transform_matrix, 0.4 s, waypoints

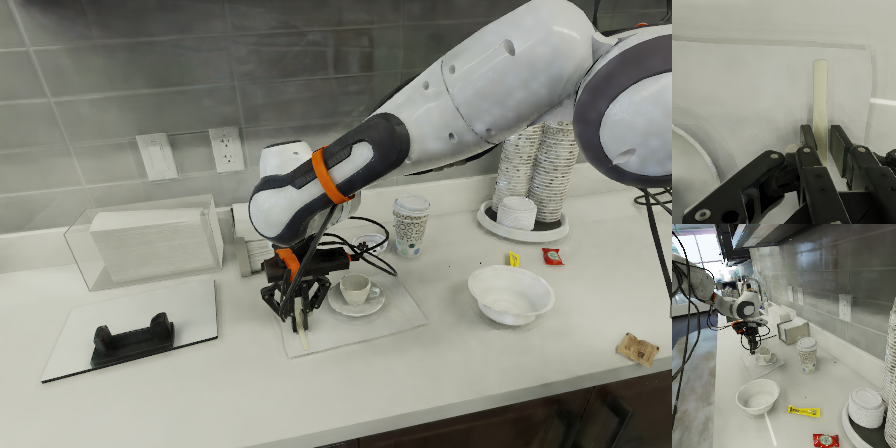R 691 239 18, -13 10 -99, 37 93 5, 18. Camera 219 508 527, 69 -54 -48, -64 -77 -5
matrix: -0.921 0.367 -0.129 0.691 0.356 0.929 0.103 0.239 0.158 0.049 -0.986 0.018; gripper: 0.018

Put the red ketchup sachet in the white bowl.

matrix: -0.921 0.367 -0.128 0.691 0.356 0.929 0.101 0.239 0.156 0.047 -0.987 0.033; gripper: 0.026
